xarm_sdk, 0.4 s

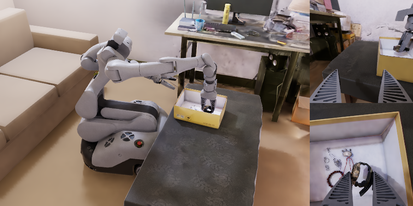R 583 5 71, 6 12 -99, 93 -36 1, 62. L 330 264 100, 93 1 -38, 1 -100 0, 119. Base. Camera 438 -1635 1221, -11 82 -56, 99 13 0
right.set_servo_cartesian([582.8, 4.6, 71.2, 179.2, -8.0, 68.8])
right.set_gripper_position(440)
left.set_servo_cartesian([330.5, 264.0, 100.1, -179.9, -67.9, 0.4])
left.set_gripper_position(844)
base.move(0.0, 0.0, 0.0)

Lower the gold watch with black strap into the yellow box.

right.set_servo_cartesian([580.7, 4.1, 34.3, 179.6, -8.0, 68.6])
right.set_gripper_position(155)
left.set_servo_cartesian([330.5, 264.0, 100.3, -179.9, -67.9, 0.4])
